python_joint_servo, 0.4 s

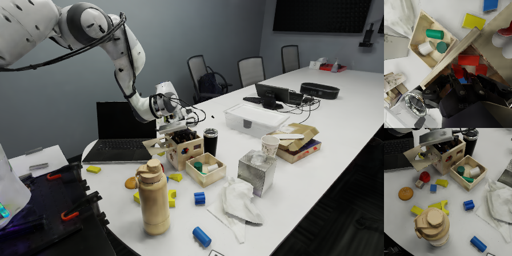R joints 14 59 -9 -92 -32 155 2, 683 39 67, 17 -30 -94, -54 77 -35, 32. Camera 124 -655 630, 57 69 -44, 76 -64 -1
arm.servo_j([0.237, 1.032, -0.153, -1.610, -0.555, 2.711, 0.040])
arm.gripper.move(0.032)

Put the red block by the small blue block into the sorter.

arm.servo_j([0.246, 1.053, -0.170, -1.608, -0.574, 2.760, 0.062])
arm.gripper.move(0.042)
